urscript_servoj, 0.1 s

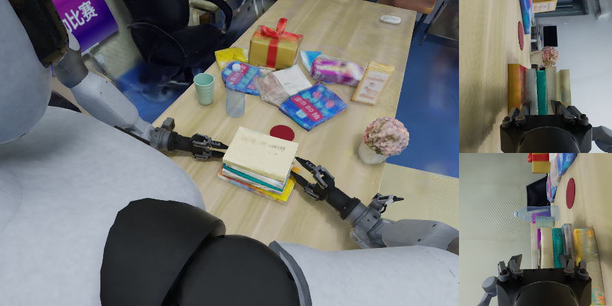R joints -161 -35 64 76 142 -22 -78, 443 -185 101, 34 94 -1, 0 -1 -100, 72. L joints 163 48 -62 -87 -153 5 62, 418 31 65, 30 -95 -4, 2 -4 100, 38. Camera -21 -220 719, 53 29 -79, 48 -88 0
servoj([-2.8149, -0.6193, 1.1111, 1.3242, 2.4697, -0.3763, -1.3696]) # right
rq_move(52) # right
servoj([2.8406, 0.8299, -1.0908, -1.5107, -2.6763, 0.0848, 1.0865]) # left
rq_move(146) # left

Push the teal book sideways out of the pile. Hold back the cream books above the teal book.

servoj([-2.8068, -0.6275, 1.1138, 1.3584, 2.4812, -0.3557, -1.3424]) # right
rq_move(53) # right
servoj([2.8397, 0.8332, -1.0925, -1.5107, -2.6759, 0.0847, 1.0861]) # left
rq_move(148) # left
